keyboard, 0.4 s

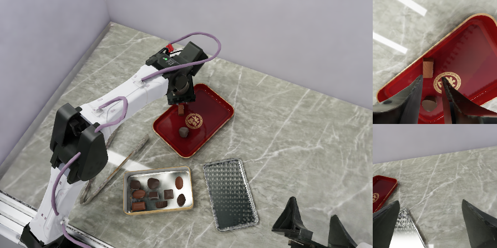R 251 541 42, 37 0 93, 92 18 -36, 89. L -23 712 390, 1 92 39, 99 -6 11, 29. Camera 773, -1 92 40, 100 1 0

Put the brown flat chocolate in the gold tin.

L> a3 f25 s2 k2 j2
